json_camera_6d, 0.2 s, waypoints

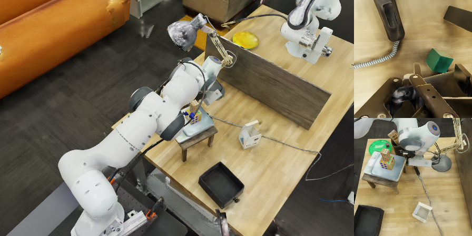R 57 -43 1593, -36 67 66, -56 41 -72, 48. Camera 1295, 0 -60 -80
{"arm": {"position": [0.057, -0.043, 1.593], "rotation": [0.746, 0.625, -0.230, -0.563, 0.409, -0.718], "gripper": 0.048}}

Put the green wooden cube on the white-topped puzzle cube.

{"arm": {"position": [0.054, -0.043, 1.582], "rotation": [0.740, 0.626, -0.245, -0.565, 0.382, -0.731], "gripper": 0.048}}
